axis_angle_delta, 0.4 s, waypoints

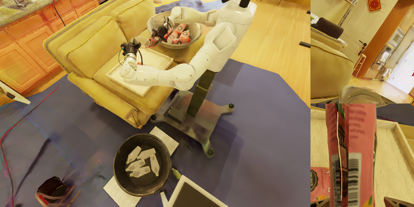R 509 55 388, 33 80 -51, 94 -21 28, 37. L 520 279 549, 50 -86 5, -74 -39 55, 29. Camera -50 938 1127, 28 -44 -85, -86 -50 -2

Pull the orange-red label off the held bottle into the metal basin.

right position: -0.1 -5.8 0.0; rotation: -0.37 0.82 -0.44 1.0; gripper: 0.8
left position: -2.2 5.7 0.0; rotation: 0.90 0.42 0.13 8.7; gripper: 1.9
